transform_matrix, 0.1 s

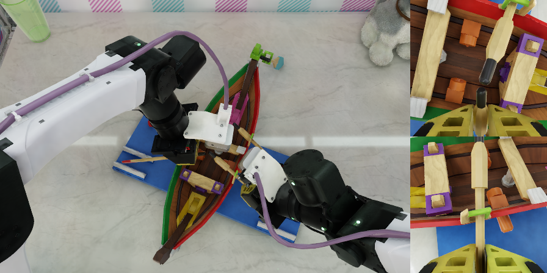R 233 -62 85, 46 59 -66, 81 -58 5, 6. L 289 46 112, -14 -29 -95, -98 14 10, 11. Camera 12 2 714, 46 3 -89, 1 -100 -2
right matrix: 0.357 0.812 0.462 0.233 0.558 -0.582 0.592 -0.062 0.750 0.047 -0.660 0.085; gripper: 0.006
left matrix: -0.106 -0.985 -0.139 0.289 -0.947 0.142 -0.287 0.046 0.303 0.101 -0.948 0.112; gripper: 0.011

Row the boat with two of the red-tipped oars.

right matrix: 0.421 0.715 0.558 0.241 0.493 -0.697 0.521 -0.070 0.762 0.056 -0.646 0.081; gripper: 0.000
left matrix: -0.054 -0.998 -0.040 0.307 -0.942 0.064 -0.328 0.038 0.330 0.020 -0.944 0.118; gripper: 0.000
